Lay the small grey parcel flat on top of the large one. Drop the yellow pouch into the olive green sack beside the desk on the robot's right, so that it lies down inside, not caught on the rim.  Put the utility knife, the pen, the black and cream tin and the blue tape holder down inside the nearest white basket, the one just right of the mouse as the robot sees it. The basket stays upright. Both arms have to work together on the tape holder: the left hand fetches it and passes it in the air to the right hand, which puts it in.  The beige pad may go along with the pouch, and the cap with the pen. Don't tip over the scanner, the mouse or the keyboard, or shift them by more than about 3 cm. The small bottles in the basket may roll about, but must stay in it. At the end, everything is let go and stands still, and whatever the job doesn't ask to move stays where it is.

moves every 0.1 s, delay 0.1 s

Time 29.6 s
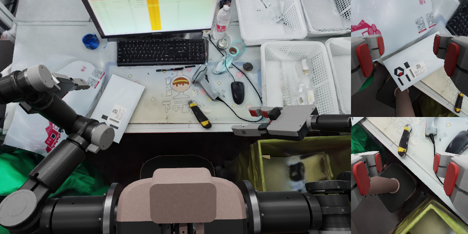C576 R563742310448582523570526566106e657655253 L398733331499595532576480562105e425688288

R452527517501505485500e399377563
R452530520502506484500e380418561
R447530515501503485500e375450548
R450526513501502486500
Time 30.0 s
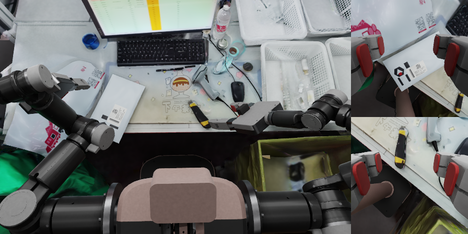C576 R545752316466590527579512560106e626623267 L398733331499595532576480562106e425688288

R460522514502503488500
R465518514502502490500
R480510507501501495500
R494503502
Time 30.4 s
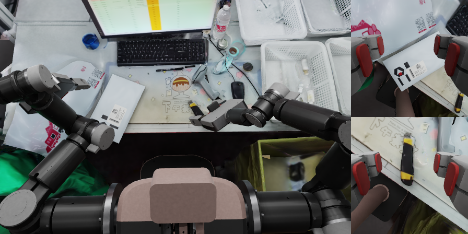C576 R530758321478592531582501557106e593619271 L398733331499595532576480562105e425688288

hold
hold
hold
hold
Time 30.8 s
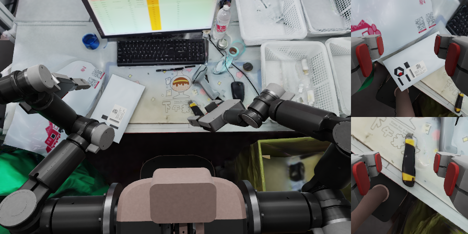C576 R530758321478593531582500557106e591620271 L398733331499595532576480562105e425688288

hold
hold
hold
hold
